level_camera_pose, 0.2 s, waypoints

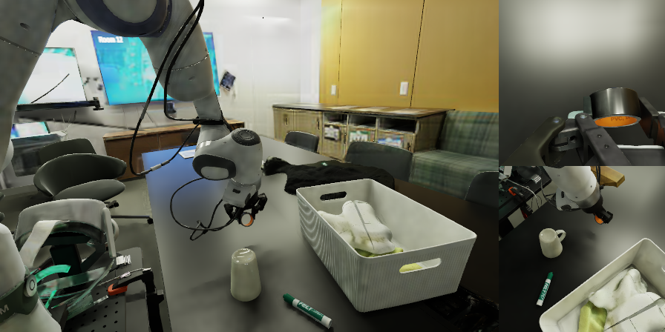R -35 419 736, -6 90 44, 95 -9 31, 47. Camera 508, -2 30 95, 100 6 0
R491605434494590544595491531047

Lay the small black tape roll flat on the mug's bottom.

R489591418506599513591490540008
